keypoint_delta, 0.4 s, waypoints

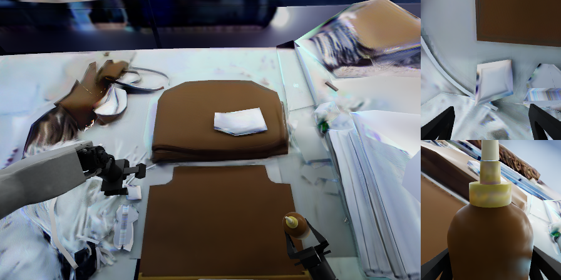R 257 677 110, -30 9 95, 83 -47 31, 66. L -307 709 260, 10 99 2, 10 1 -100, 71. Base. Head 0 58. Camera 812, -1 85 53, 100 1 0

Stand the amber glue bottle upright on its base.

R502516504557457527499506490 L500500500501500496500500505 B500500500
